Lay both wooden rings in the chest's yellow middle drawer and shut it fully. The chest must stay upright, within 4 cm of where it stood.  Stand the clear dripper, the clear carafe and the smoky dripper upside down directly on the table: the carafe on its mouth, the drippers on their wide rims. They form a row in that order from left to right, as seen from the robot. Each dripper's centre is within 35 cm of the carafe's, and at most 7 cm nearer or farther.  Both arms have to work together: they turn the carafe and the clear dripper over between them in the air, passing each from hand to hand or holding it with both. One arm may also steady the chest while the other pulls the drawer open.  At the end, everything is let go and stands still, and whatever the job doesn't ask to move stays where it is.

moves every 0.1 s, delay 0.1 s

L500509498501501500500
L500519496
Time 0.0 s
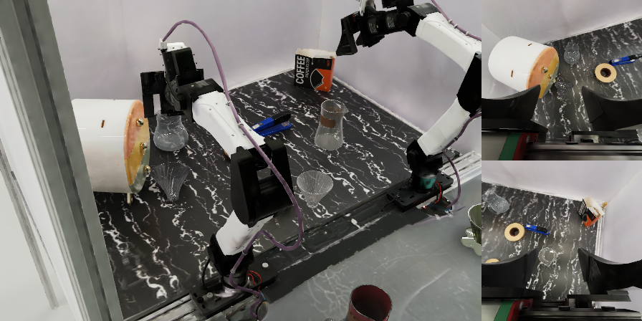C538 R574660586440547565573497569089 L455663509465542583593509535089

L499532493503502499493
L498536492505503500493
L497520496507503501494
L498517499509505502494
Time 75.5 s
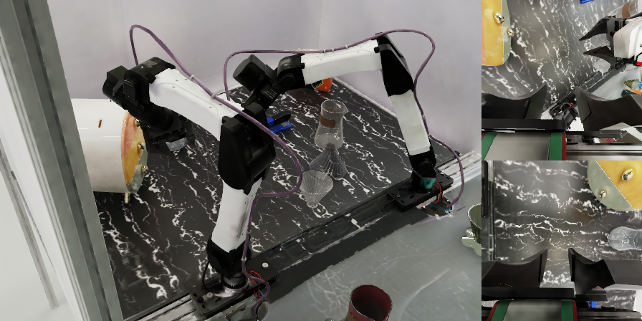C538 R493700511439571465439487578046 L464674484524575562593464507060

R565515494496485467495
R567520494495485466495
R568525494495485464494
R570529494494486462500
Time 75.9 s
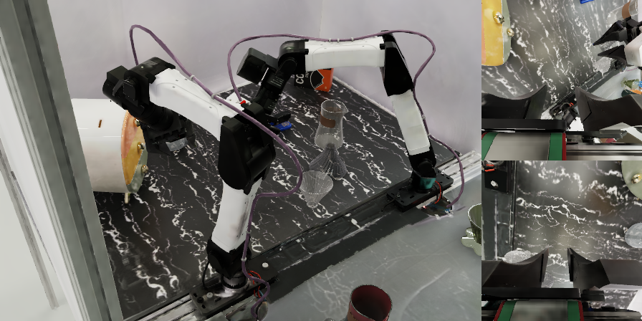C538 R507697510460582459428500570041 L464674484524575562593464507060

R555526496494489468500
R553521495494490470500
R549516495494491473500
R547514495494492474500
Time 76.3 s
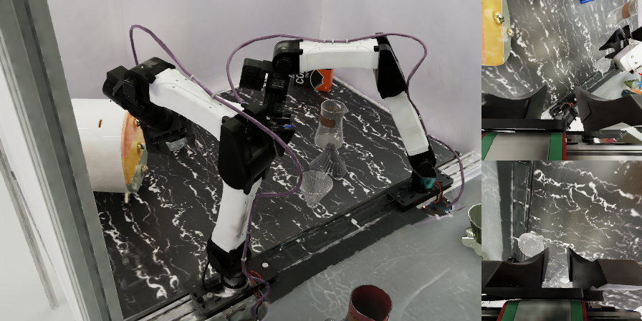C538 R520700509484588456423517562039 L464674484524575562593464507060

R539513496494494477500
R532517495494496481500
R526519495494497483500
R524521494495498485500
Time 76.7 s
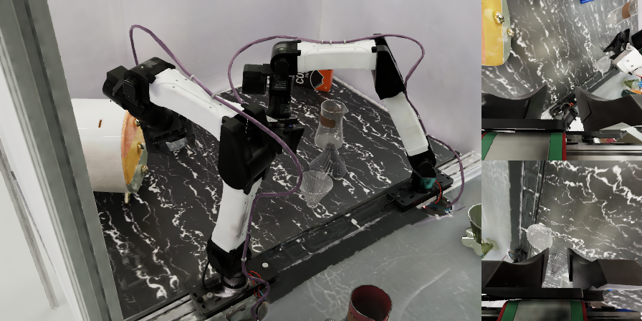C538 R527701508495589455422525558039 L464674484524575562593464507060

R524522494495499485500
R523521494495499486500
R520518494495499488500
R517515494495499490500
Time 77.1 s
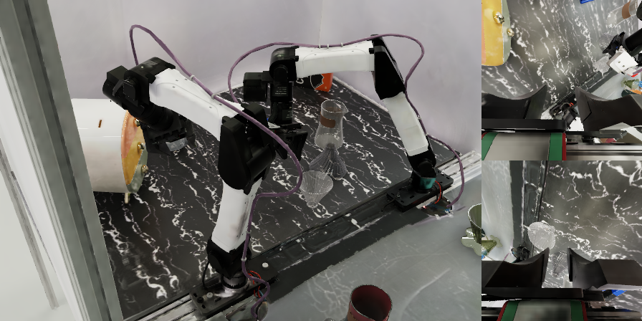C538 R531705508501589454424530557039 L464674484524575562593464507060

R517514494495498490500
R516511494495498491500
R514508494495499492500
R514507494496499492500
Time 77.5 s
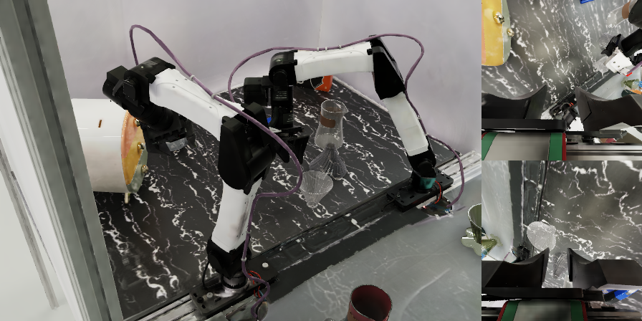C538 R532708508503589454424532557039 L464674484524575562593464507060

R513505494496499492500
R513504494496499492500
R513504494496499492500
R513504494496499492500
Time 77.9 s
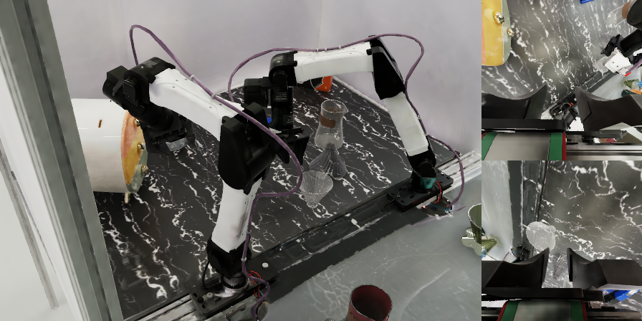C538 R532708508504589454424532556039 L464674484524575562593464507060

R512504495496500493500
R509505496497500494500
R506505498498500495500
R502505499
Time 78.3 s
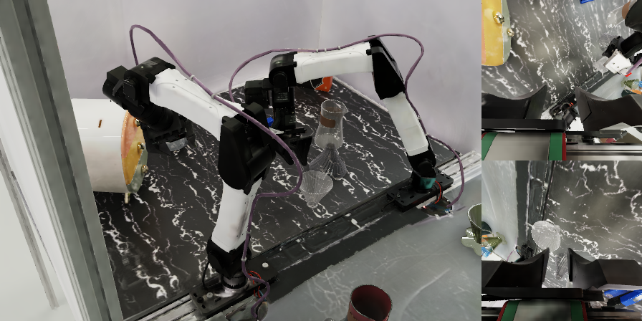C538 R535708507508587451425538555039 L464674484524575562593464507060

R500504500
R498502501
R498499501
R498498501
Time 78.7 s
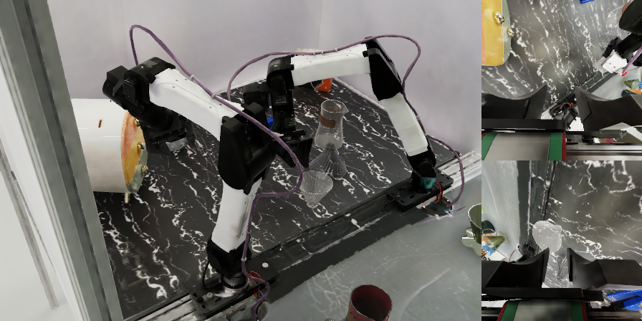C538 R536710506511586450427540554039 L464674484524575562593464507060

R498499501
R498499501
R498499501
R498499501
R498499501
R498499501
R498499501
R498499501
R498499501
R498499501
R498499501
R496505497
R494511494
R498522491
R505532489
R511537488
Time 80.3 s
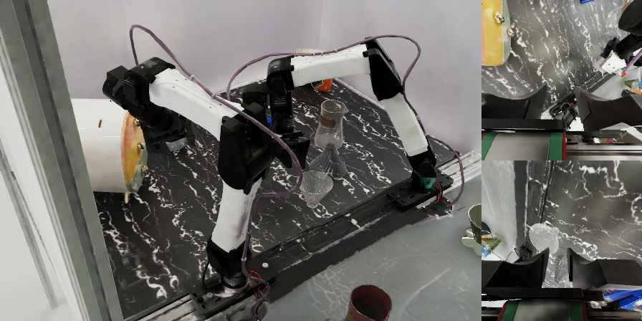C538 R534712505509587451425538554039 L464674484524575562593464507060

R511534489
R504519493
R500508495500502503500
R498499497500501503500
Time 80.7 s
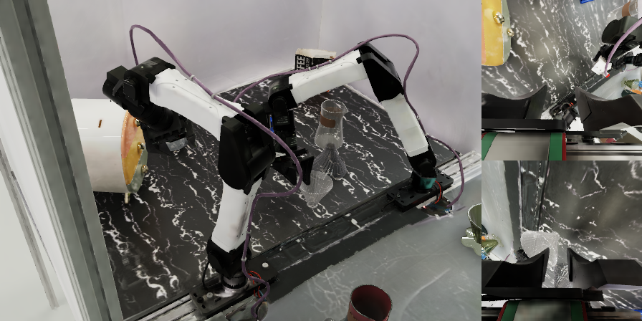C538 R538722503512586451426541553039 L464674484524575562593464507060

R501497497
R504496497500501501461
R505496497500501500461
R504496497500501500474
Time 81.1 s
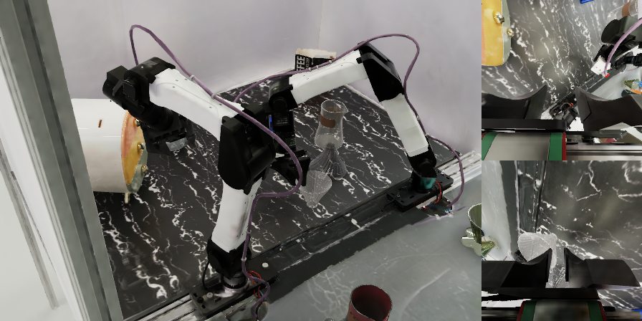C538 R537722503510586451426540554016 L464674484524575562593464507060

R501500499501500501495
R502501499501500499495
R503500500500500499495
R502500500
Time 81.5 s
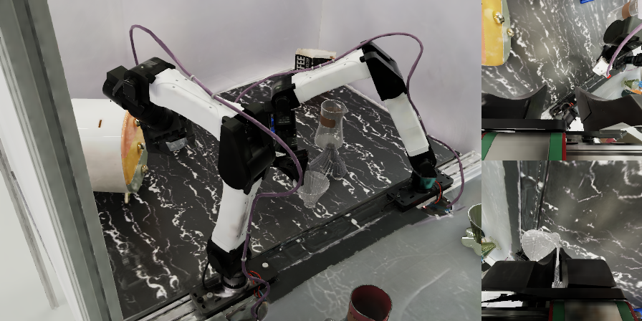C538 R537722502509586450425539554006 L464674484524575562593464507060

R502500501
R502500501
R502500501
R502486501
R502473501
R500460501501499504495
R495450502503498511495
R494455502504497519495
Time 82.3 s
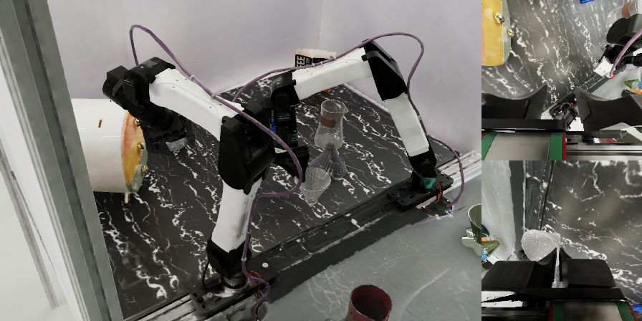C538 R537717502509586450425539554006 L464674484524575562593464507060

R493463503506495524495
R491475503506494527495
R487485504507493528495
R481489505508493529495
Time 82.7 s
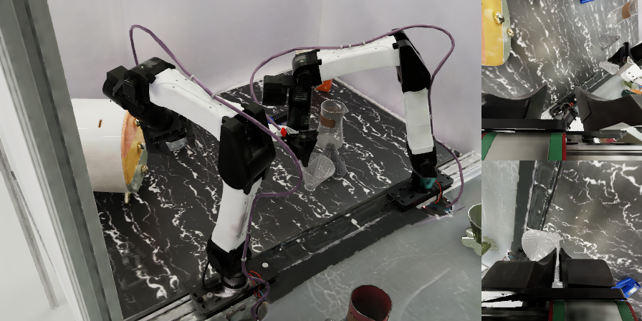C538 R539705502493588454418521553006 L464674484524575562593464507060

R476488505508493531495
R474485505508492533495
R474482505508492534495
R473480505509492535495
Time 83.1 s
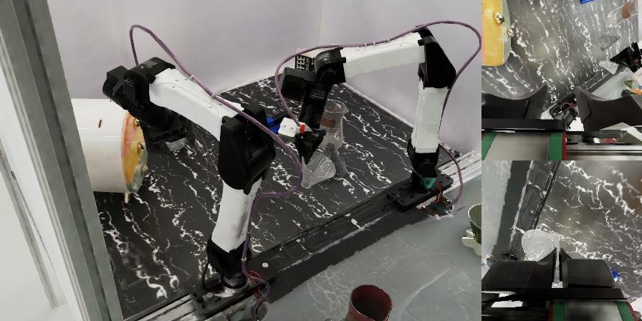C538 R539703503475587457413499549006 L464674484524575562593464507060

R472479505509493535495
R471477505509493535495
R470476505509493536495
R469474505509493536495
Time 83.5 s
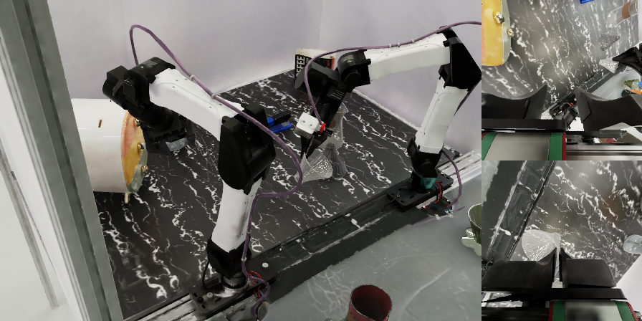C538 R538699503456581460413474542006 L464674484524575562593464507060

R469472504509493537495
R468469504509493537495
R468467504509493538495
R469465504509493539495
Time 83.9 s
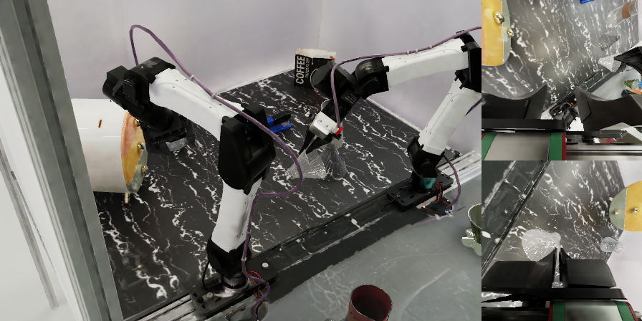C538 R536697504440570461420451535006 L464674484524575562593464507060

R470463505509494539495
R471461505509494540495
R471457505508494540495
R472455504508493541495 L508498504499501495500
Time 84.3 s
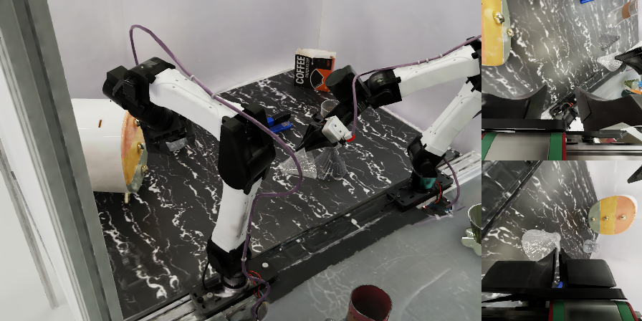C538 R534695504426555461434430527006 L464674484524575562593464507060

R473452504508493541495 L516496507498501491500
R475450505508493542495 L529493513495502484500
R477448504508493543495 L538488517494502479500
R479447504508493542495 L544484520494501475500
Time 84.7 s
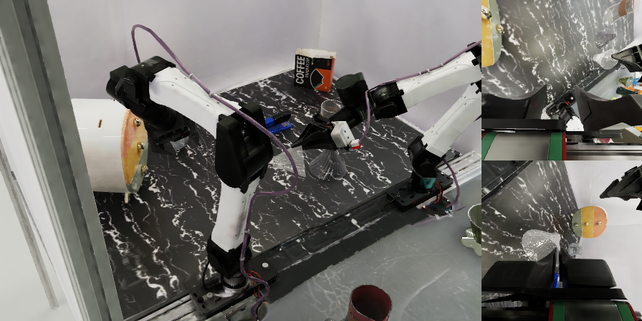C538 R531692504417538458451415519006 L469675486531575558591458507060

R481446503509493542495 L547482520494500472500
R483450503507495535495 L535484514496499478500
R486453503507496533495 L536483515496499477500
R488455504507496533495 L538481516495499476500
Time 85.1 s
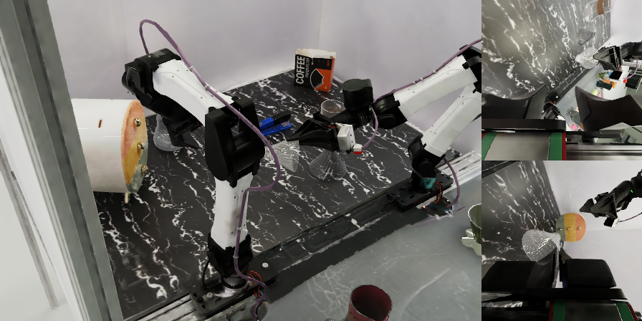C538 R528687504413518454473405513006 L480673492548571552580441507060

R490459505506497529495 L531483514496499480500
R492462506506498528495 L534482515496499479500
R494461505506498528495 L531482514496498480500
R494461505507498528495 L531482515496499480500
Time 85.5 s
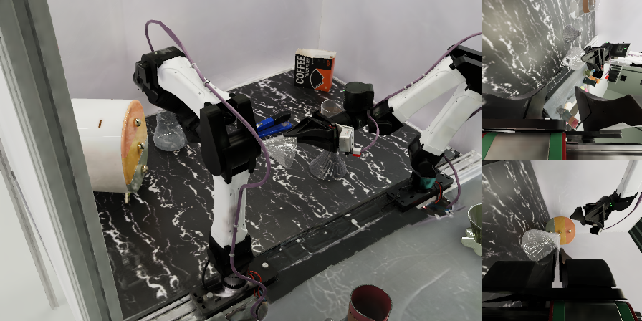C538 R527683504413506451487401510006 L489671495559565547569429510060

R495465505506499525495 L528488515498500483500
R497466505506500523495 L522492515499499487500
R498467505505501521495 L517495514501498491500
R498470506505501519495 L515497512501498493500
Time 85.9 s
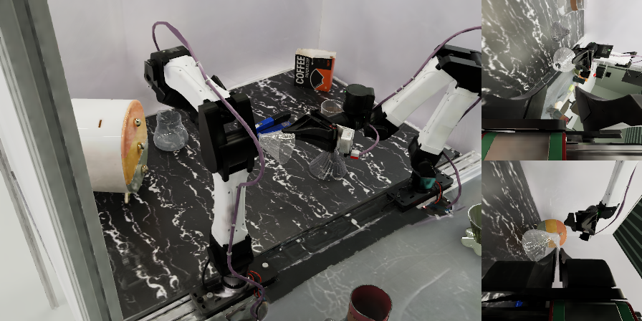C538 R526680504415496448500400508006 L497669498568559544560421513060

R498474507504502517495 L512497510502498494500
R498477508504502516495 L511495508502499495500
R498478508504502515495 L511494507503499495500
R498478508504502514495 L512493506503499496500
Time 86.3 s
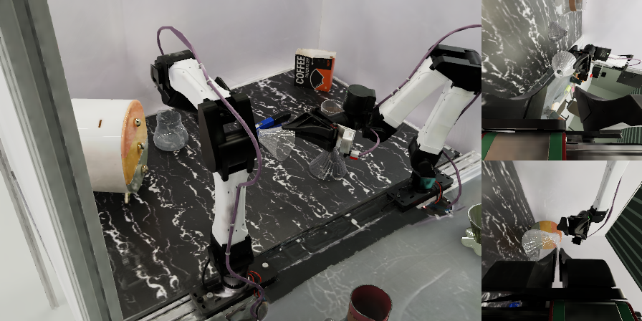C538 R525678503416491446506400507006 L500671501569557544557419516060

R499479508503502514495 L511494505503499496500
R499479508503503513495 L508492504504500497500
R499481508503503512495 L505491503504500497500
R499482508503503510495 L504491501504500497500
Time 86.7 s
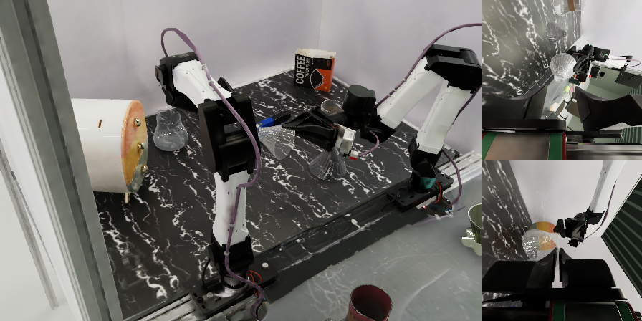C538 R525677503417488445510401506006 L502672502570557544556419516060

R499484507502503509495 L504491501504500497500
R499486505502502508495 L504491501503500497500
R499487502501502507495 L504491500503500497500
R500489502501501505495 L503492500503500498500
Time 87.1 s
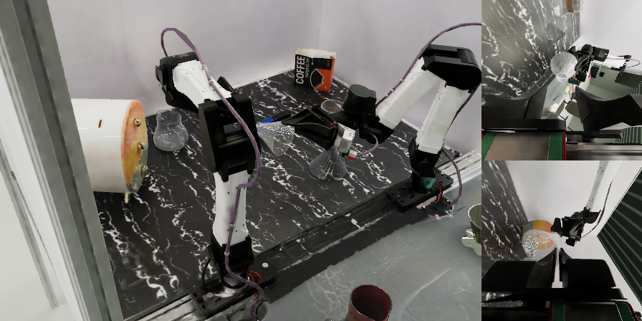C538 R525675505417485446515401504006 L502671503570555544555418515060

R500491502500501504495 L503494500
R499494502 L502496500
R499496501
R498499501
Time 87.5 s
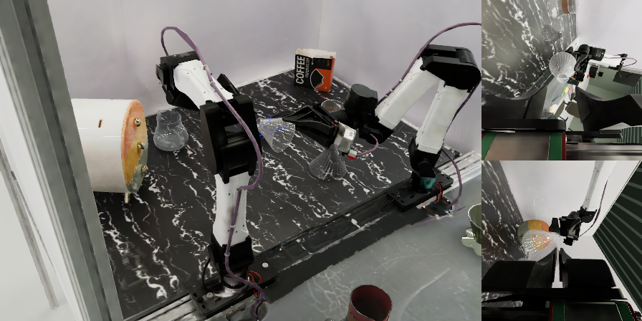C538 R525673505418482446519402503006 L503669503571553546554417513060

R498500501 L500502500
R498500501 L499502500
L499502500
R499502500 L499502500
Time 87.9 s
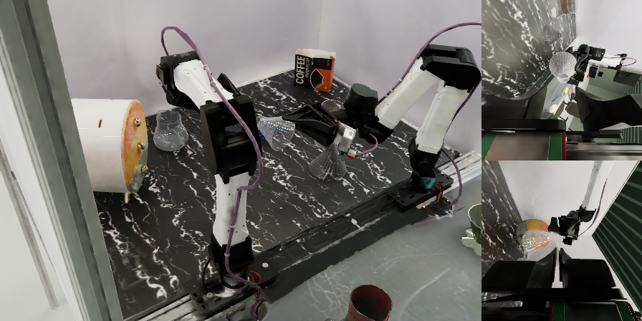C538 R525672505417481447520402503006 L503669503571553546554417513060

R499502500 L499502500
R499503500 L499502500
R499502500 L499502500
R500502500
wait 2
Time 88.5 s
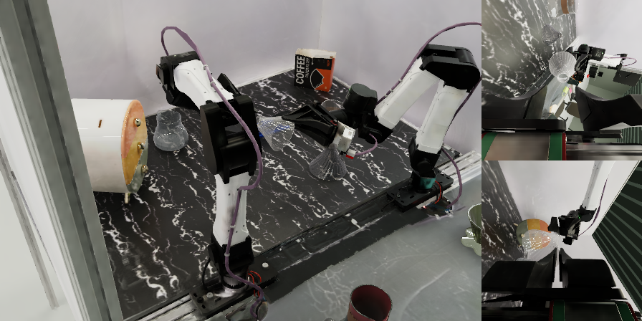C538 R525672505417482447520402503006 L503669503571553546554417513060

hold
hold
hold
hold
hold
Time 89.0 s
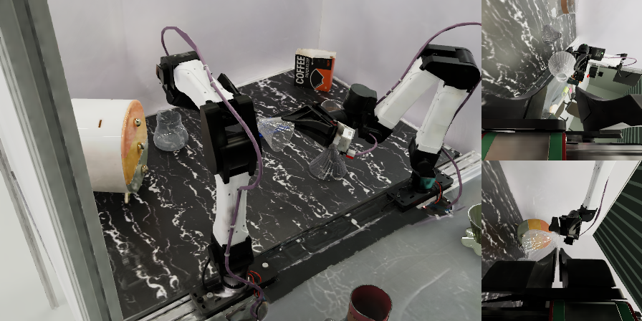C538 R525673505417482447519402503006 L503669503571553546554417513060

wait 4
L506504504498501500500
L511506507498502499500
L514508510497502499500
L509506510
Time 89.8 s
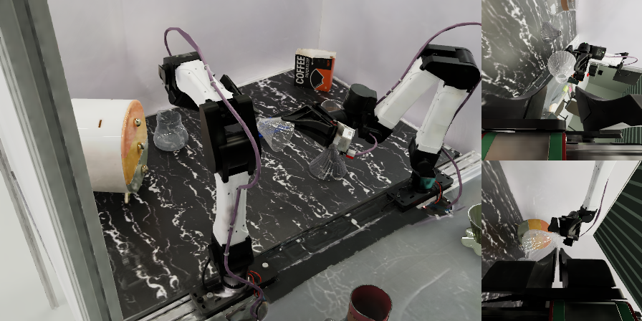C538 R525673505417482447519402503006 L505670503573553543553416513060

L505505510
L503505510
L504505509
L505504509
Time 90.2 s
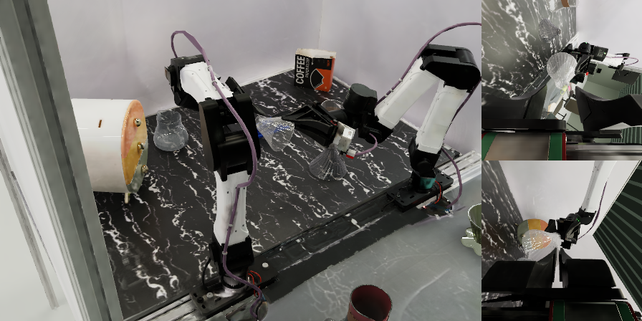C538 R525672505417482447519402503006 L508673505574553541552416514060

L505503509502499502500
L505503509502498502500
L503502508502498503500
L501501507502498503500
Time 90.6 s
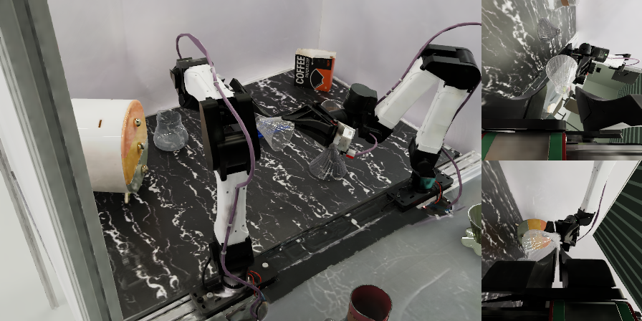C538 R525672505417482447519402503006 L510674506575552540551415515060

L498498505502498503500
L498498504502498503500
L498498504502498503500
L498498504502498503500
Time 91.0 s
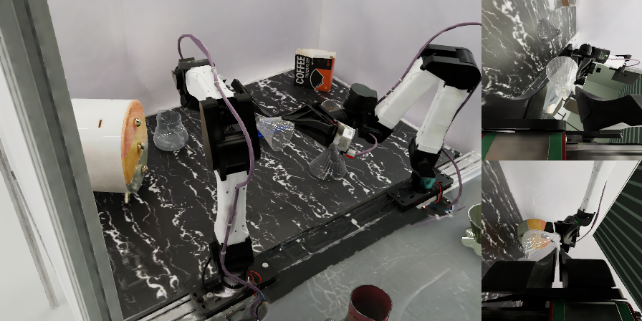C538 R525672505417482447519402503006 L511675507575553540552416515060

L498498503502498502500
L499497502
L499497500
L500497499502500501460
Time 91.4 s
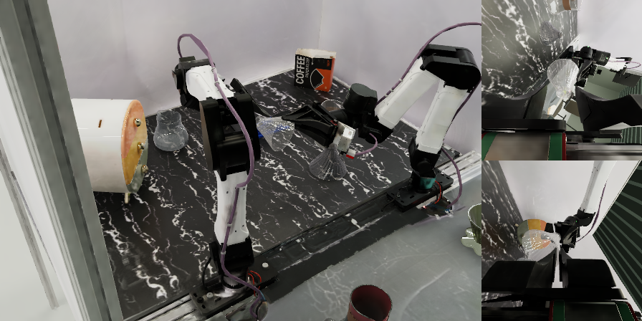C538 R525672505417482447519402503006 L510675508573554542553416515060

L500498499501500500460
L500499499500500500460
L500501500500501500466
L500501500500501500466
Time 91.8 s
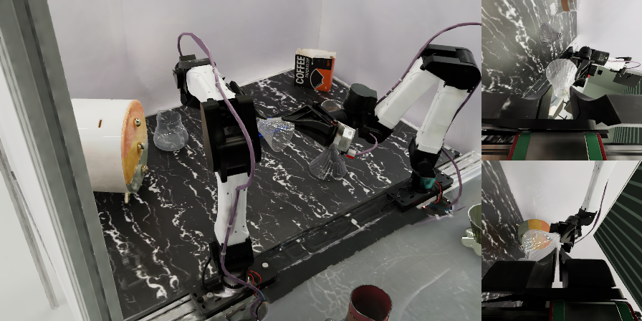C538 R525673505417482447519402504006 L510674508573554543553416514036

L500501500500501500466
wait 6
R500499500500501500525
R500499500500501500525
R512502502500501500522
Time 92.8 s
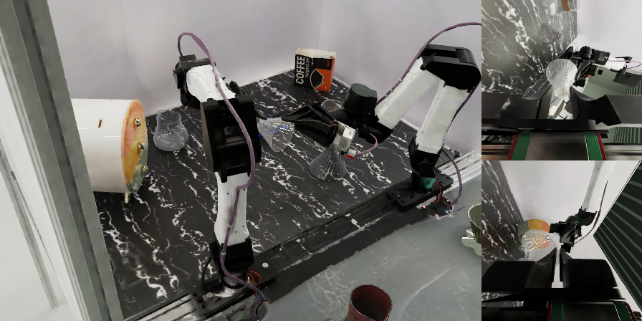C538 R525672505417482447520402503017 L510674507573554542554417513036

R522509504
R532514507499501496500 L500497501
R537515509498502496500 L500497501
R529515513492504492500 L500498501
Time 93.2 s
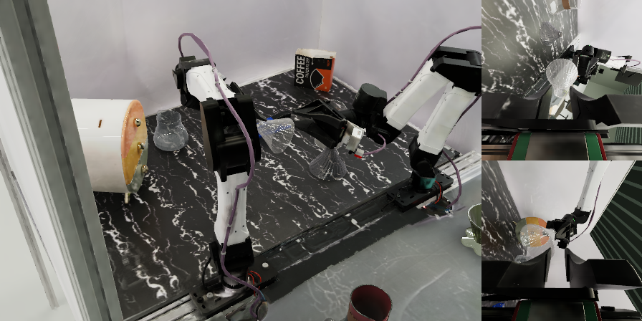C538 R532671507416480449522403502030 L510675507573554541554417513036

R520516516486507487500 L500498501
R511520520480510482500 L500498501
R506527526476513478500 L500498501
R503536531474515474500 L500498501
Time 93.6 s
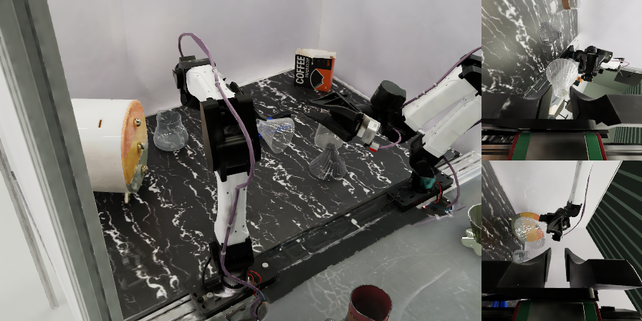C538 R541666511414474456525403507030 L510675507573554542554417513036

R500543534472516471500
R500546535471517470500
R500545535471517471500
R501541535471518472500
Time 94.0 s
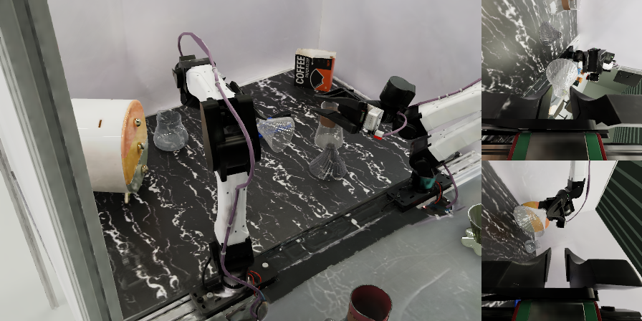C538 R545667518406478473516404523030 L510674507573554542553417514036

R502536535472518474500
R504534533472518475500
R506533533472517476500
R507533531472517476500
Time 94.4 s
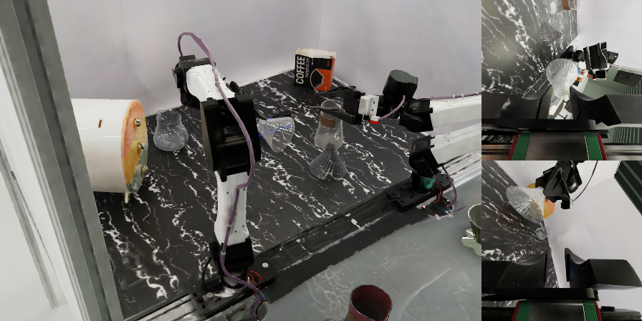C538 R546670527401489492507409542030 L510674507573554542553417514036

R509531530472517477500
R510530528473517478500
R512528527473517479500
R512528527473517479500
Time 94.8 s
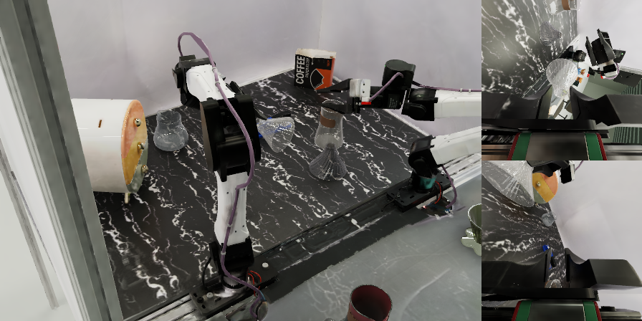C538 R549673537400503509503419559030 L510674507573554542553417514036

R512529526473516479500
R512531526472516479500 L494506499499499505490
R513531524472516479500 L488511497499499509490
R514529522472516480500 L479520495497499516490
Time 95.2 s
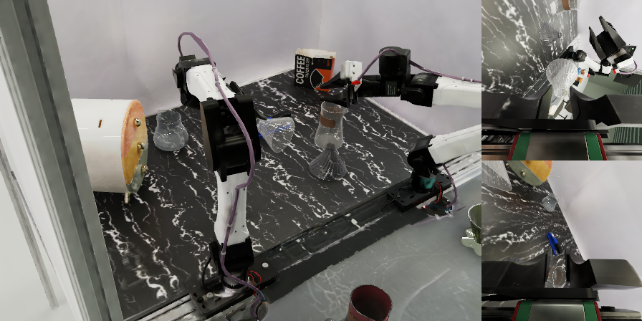C538 R552675546405519523504432574030 L510675507573555542554417514036

R515527521473516481500 L472526493496499522490
R516526520473516482500 L464531491495498526490
R517526520473516482500 L460535490494498528490
R517525518473516482504 L458536488494498529490
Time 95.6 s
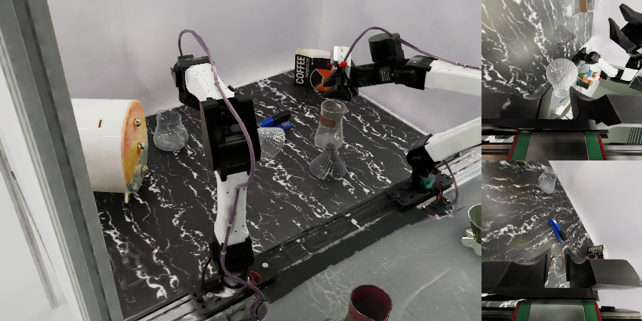C538 R555677555413537533510448585030 L504680507561567541568428516036

R517523517473516482500 L458537488494498530490
R517523516473516483500 L457538486493498530490
R518522515473516483500 L456539486493498531490
R519523515473516483500 L455537486494498532490
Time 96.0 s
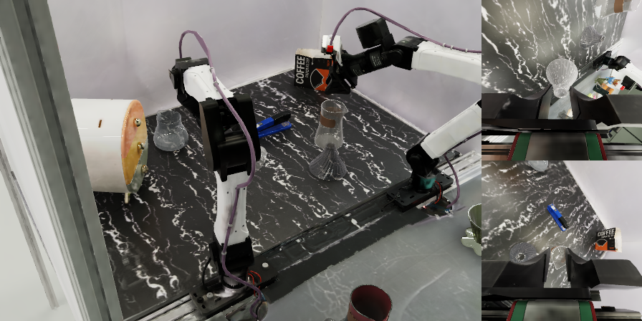C538 R558680564425555537518464592033 L494689504542583538583448521036

R520520513473516483500 L453535487495498533490
R520519513473517484500 L454532488496498533490
R521520511473517484500 L454529489497499533490
R521521510472517484500 L458527491498499530490
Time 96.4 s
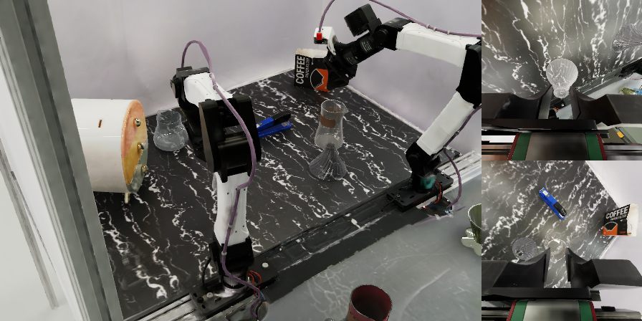C538 R561683572439571536531479593033 L483700501519593532593472526036

R522520509472517483500 L461527492498499528490
R521519508473516484500 L470528495499500522490
R521518504474515485500 L477527497500500517490
R520517498477513487500 L483521499501500512490
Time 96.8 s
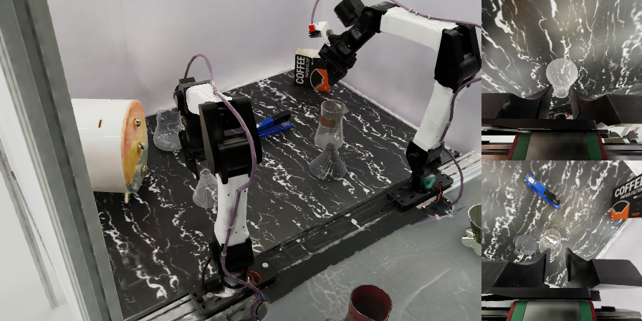C538 R565685581453583531544492589033 L476709499500596528596492527036

R517519492481510489500 L487517500502500509490
R513521488484507491500 L489514501502500508490
R511521487486505493500 L491513499501501507490
R509520490488504494500 L492512498501501506490
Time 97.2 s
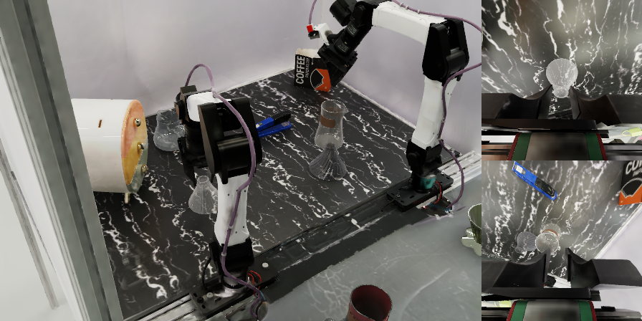C538 R568688583462589525551498586033 L474713499496596529596496527035

R508520491489504494500 L493511498500501505490
R508521491489503494500 L493512497500500505490
R507522491489503494500 L494512497499500505490
R507522491489503494500 L493513496499500505490
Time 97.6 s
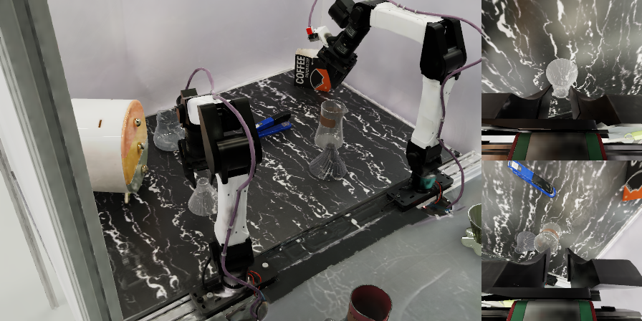C538 R568690584464590523553500585033 L473715500495595531596496527035

R507519490489503495500 L494510496499500505490
R507517490490502495500 L494509496498500504490
R507514489491502496500 L494507496498500504490
R507513488491501496500 L494507495498500504490
